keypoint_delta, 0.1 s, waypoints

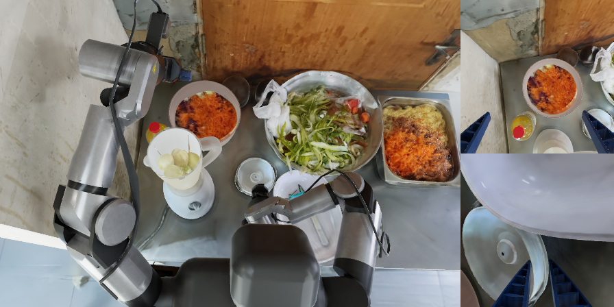R 112 1233 289, 5 85 53, 4 53 -85, 20. L -153 744 493, 9 82 57, 98 2 -18, 101. Camera 1261, 1 94 34, 100 -1 0

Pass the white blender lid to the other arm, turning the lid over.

R498496500501511483499489517 L504500498461499507539501493
